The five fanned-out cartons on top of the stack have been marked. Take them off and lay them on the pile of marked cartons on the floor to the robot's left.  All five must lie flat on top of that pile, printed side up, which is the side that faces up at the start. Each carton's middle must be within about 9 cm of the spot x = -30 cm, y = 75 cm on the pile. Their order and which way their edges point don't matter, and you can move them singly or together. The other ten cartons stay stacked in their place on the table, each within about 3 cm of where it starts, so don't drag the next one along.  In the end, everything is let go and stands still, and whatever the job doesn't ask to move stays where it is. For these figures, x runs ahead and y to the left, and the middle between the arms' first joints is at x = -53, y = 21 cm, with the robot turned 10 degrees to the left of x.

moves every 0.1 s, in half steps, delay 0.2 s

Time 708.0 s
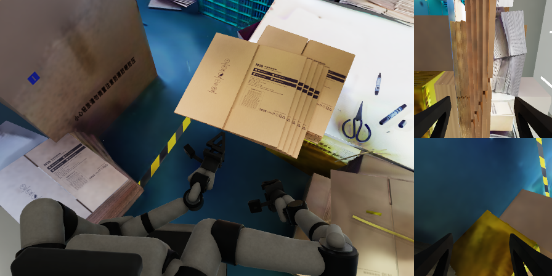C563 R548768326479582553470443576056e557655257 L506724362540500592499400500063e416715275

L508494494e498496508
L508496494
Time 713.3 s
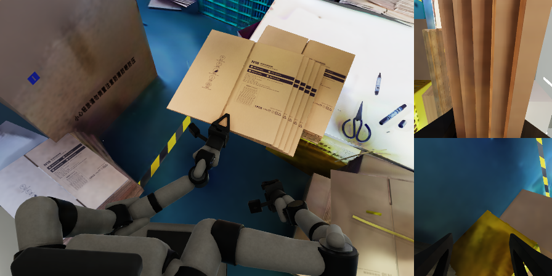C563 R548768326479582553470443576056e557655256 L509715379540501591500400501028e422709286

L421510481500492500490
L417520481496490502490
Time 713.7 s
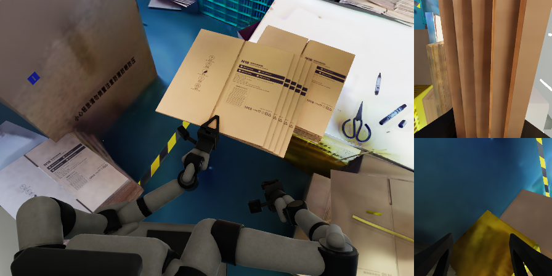C563 R548768326479582553470443576056e557655256 L497714375538500593500400500028e411712282

L449510487498494500490e452498495
L437506484
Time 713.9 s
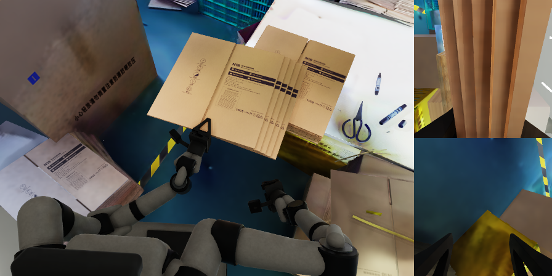C563 R548768326479582553470443576056e557655256 L491715373536501593500400501028e406713281

L417502483502492500490
L437512492500492502490
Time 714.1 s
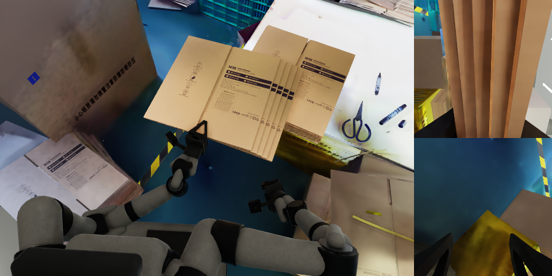C563 R548768326479582553470443576056e557655256 L487714371537501593500400501028e401713280

L435518492498492502490
L425510488498492500490e439490486
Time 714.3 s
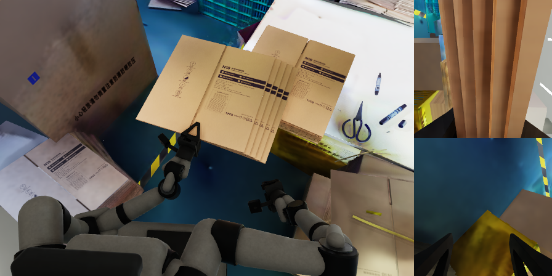C563 R548768326479582553470443576056e557655256 L481714369535501594500400501028e396713278

L411506487500490500490e429484484
L434510494500492502490
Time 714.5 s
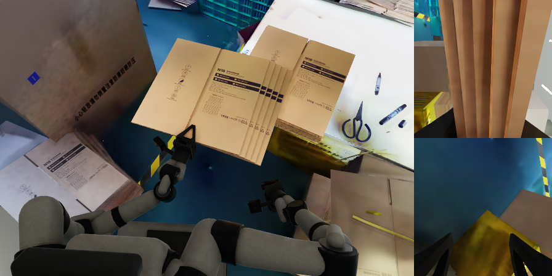C563 R548768326479582553470443576056e557655256 L476714367534501594499400501028e391712276

L439510490500494502490
L431506484500492500490
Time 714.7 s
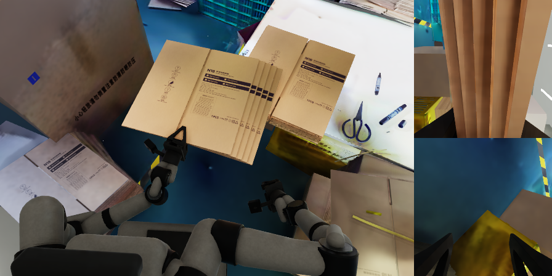C563 R548768326479582553470443576056e557655256 L469715366532501595500400501028e386711275

L415508481500490502490
L429514492498490502490e451480485
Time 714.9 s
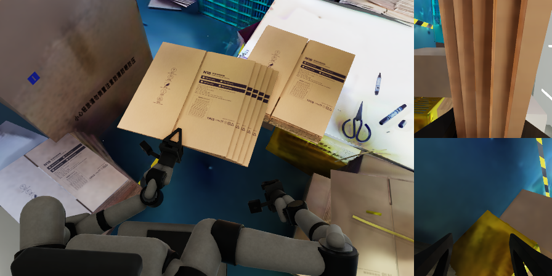C563 R548768326479582553470443576056e557655256 L465714363532501595499400501028e381710273

L433518488500490502490e453478485
L431514480502490502490
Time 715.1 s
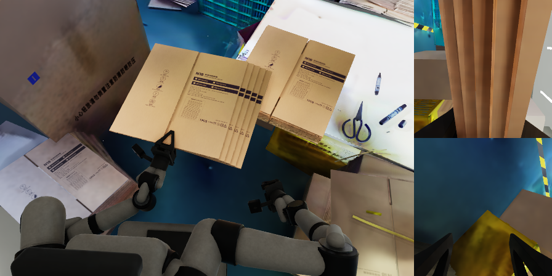C563 R548768326479582553470443576056e557655256 L456716362528502596500400502028e375707270

L422512472502490504490
L443520481498492504490
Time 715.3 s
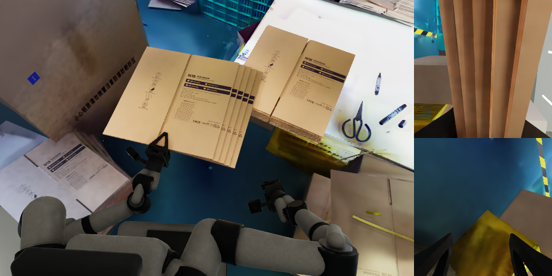C563 R548768326479582553470443576056e557655256 L453715360527500596499400501028e372706268

L439526482498490504490
L430520476502488502490
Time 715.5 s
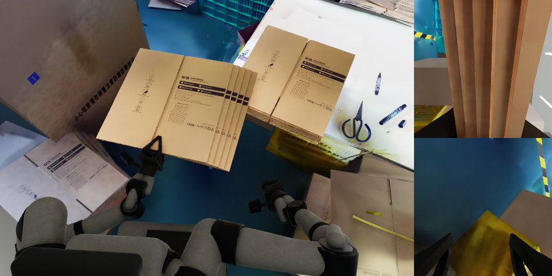C563 R548768326479582553470443576056e557655256 L448717357526502597500400502028e368704265

L418520469502488504490
L437522480500490506490e465472480
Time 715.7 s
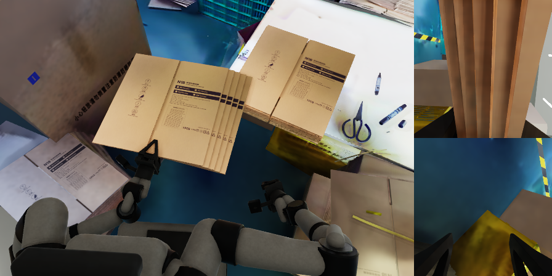C563 R548768326479582553470443576056e557655256 L443718354524501597499400501028e365702262

L442526475500490506490
L436524470500490506490
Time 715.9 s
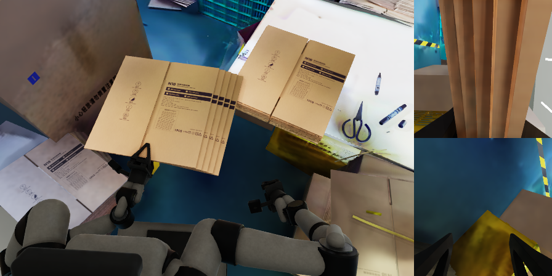C563 R548768326479582553470443576056e557655256 L437720351521502598500400502028e361700259

L424528462500488506490
L440526475500490506490
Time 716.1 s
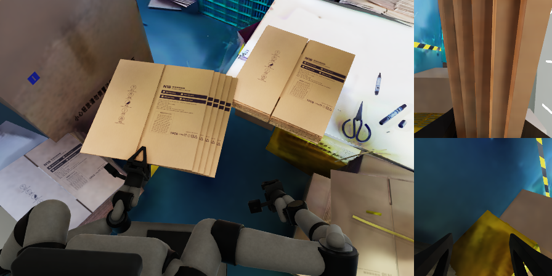C563 R548768326479582553470443576056e557655256 L433721348519501598500400501028e358697257

L442530473498490506490
L436532466498490506490e467460486
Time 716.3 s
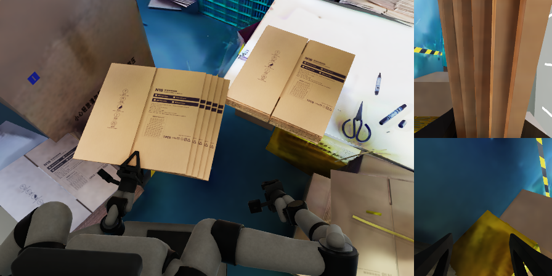C563 R548768326479582553470443576056e557655256 L428723345516501599501400500028e356695254

L424526460502490508490e463450488
L444518473502494508490
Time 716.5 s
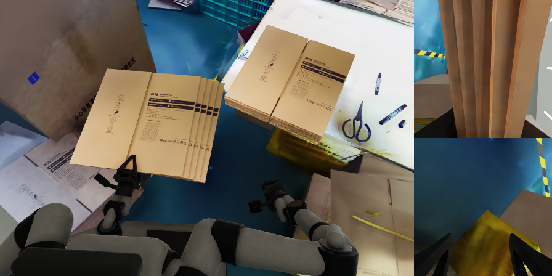C563 R548768326479582553470443576056e557655256 L423725342513502599500400502028e353692252

L452526471500492508490
L448528465502490508490
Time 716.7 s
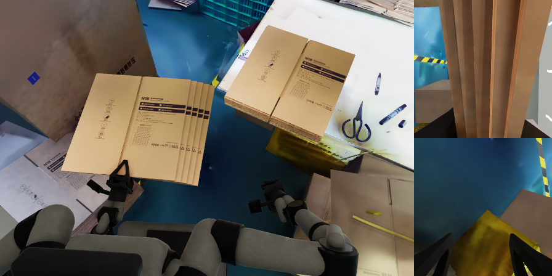C563 R548768326479582553470443576056e557655256 L417728339511503599502400502028e351688251

L435534458503488510490
L456528471500494508490
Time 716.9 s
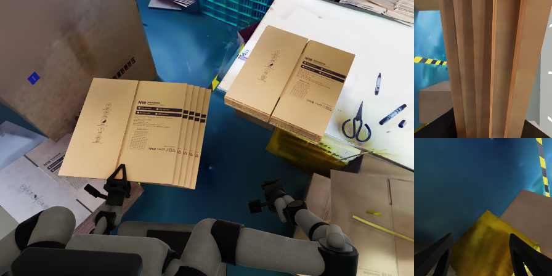C563 R548768326479582553470443576056e557655256 L414730336508501600502400501028e349687249

L464534468500492508490
L462534462505490510490
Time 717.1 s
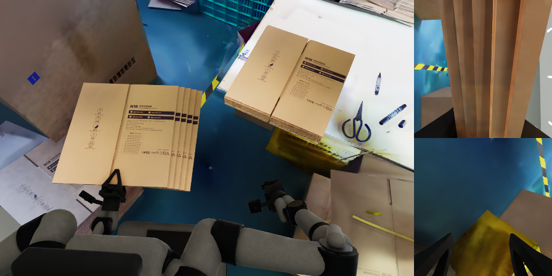C563 R548768326479582553470443576056e557655256 L409734331505503600504400503028e348685247

L453546453503488512490e501502476
L464544464499492510490
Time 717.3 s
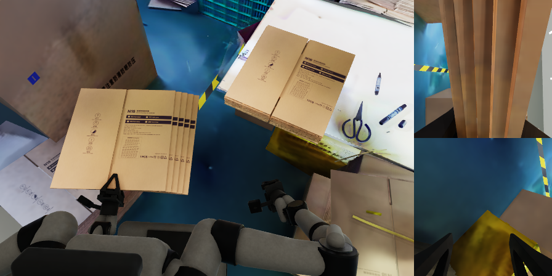C563 R548768326479582553470443576056e557655256 L407735329502501600504400500028e348685245

L470544466499494510490
L468542462503492512490
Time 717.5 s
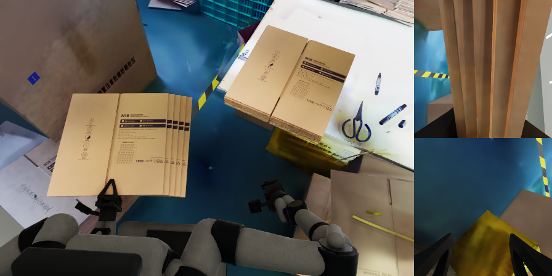C563 R548768326479582553470443576056e557655256 L404740324499503600506400503028e349686243

L463554452503490514490
L472548460499492510490
